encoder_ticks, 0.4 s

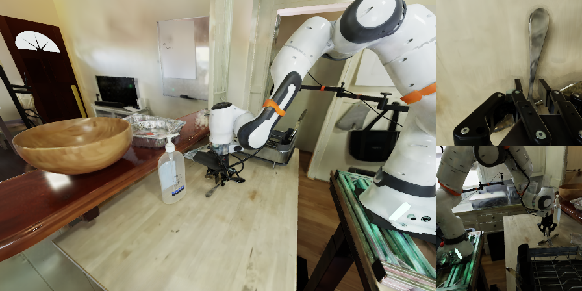R joints -12 40 21 -112 -34 146 132, 592 87 18, -2 -8 -100, 98 -18 -1, 27. Camera 395 611 464, 34 -84 -43, -92 -40 4
1908,2504,2289,770,1667,3708,3555,27

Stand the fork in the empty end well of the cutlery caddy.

1910,2517,2286,776,1664,3728,3557,26
